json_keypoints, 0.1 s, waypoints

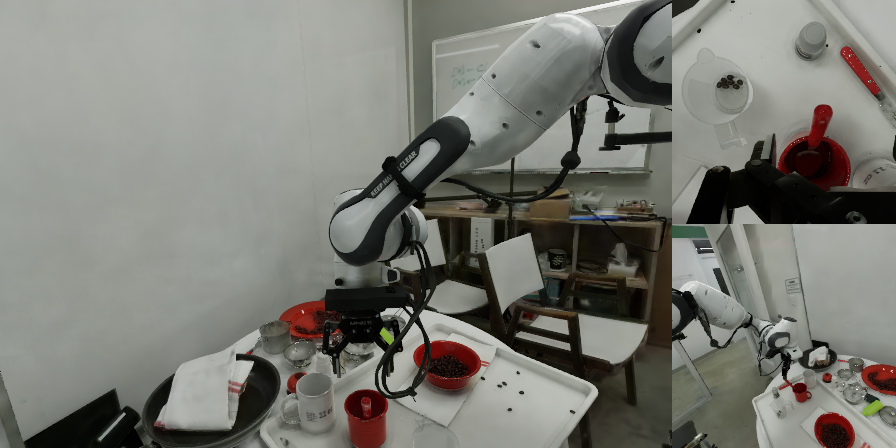R 670 61 192, -14 23 -96, 85 52 0, 84. Camera 361 560 628, 56 -80 -24, -83 -56 -7
{"arm": {"points": [686.8, 33.6, 307.9, 626.1, 34.0, 192.2, 714.5, 88.0, 192.4]}}

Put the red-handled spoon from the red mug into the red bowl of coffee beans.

{"arm": {"points": [686.3, 33.6, 299.8, 630.2, 36.5, 184.1, 709.4, 84.7, 184.0]}}
